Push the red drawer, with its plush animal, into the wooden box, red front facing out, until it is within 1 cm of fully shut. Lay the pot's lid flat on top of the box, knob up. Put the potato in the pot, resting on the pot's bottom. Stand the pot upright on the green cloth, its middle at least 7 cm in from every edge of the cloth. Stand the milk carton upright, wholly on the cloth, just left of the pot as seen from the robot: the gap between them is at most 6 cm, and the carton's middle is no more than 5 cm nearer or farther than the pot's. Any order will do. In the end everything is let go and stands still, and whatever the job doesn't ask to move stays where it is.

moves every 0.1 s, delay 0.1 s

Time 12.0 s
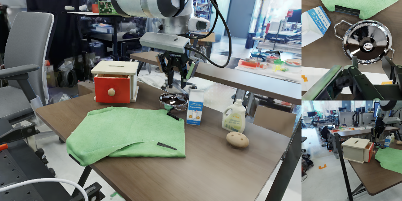C524 R527557414509599514419499558046e453443320

R501503500
R499503499
R499502499
hold
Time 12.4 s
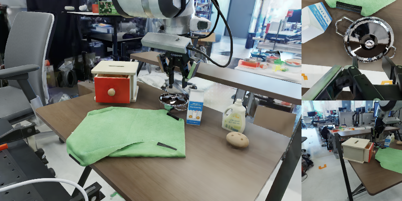C524 R528557414510598515418499558046e453444321

hold
R499499499
R498499499
R498499499
R498499499
R498499499
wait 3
R499506500
R498514500
R496522499
R494530497
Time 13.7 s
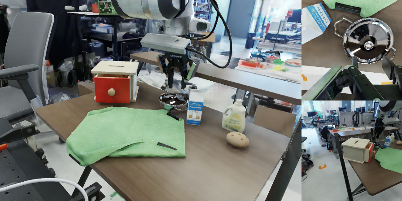C524 R527558414509599514418499558046e453444321

R494529496
R495525495
R498517497
R500509498502501498500
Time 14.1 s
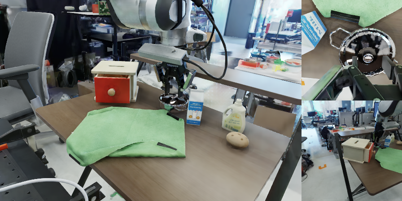C524 R524566413508599513418499557046e454447322

R501504499502502498500
R501502500502502498500
R501502499502502498500
R501502499502502498500
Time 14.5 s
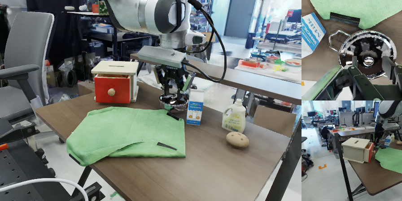C524 R524567413508599513418499557046e454447322

R500502499
R499501498
R499500499
R499498499
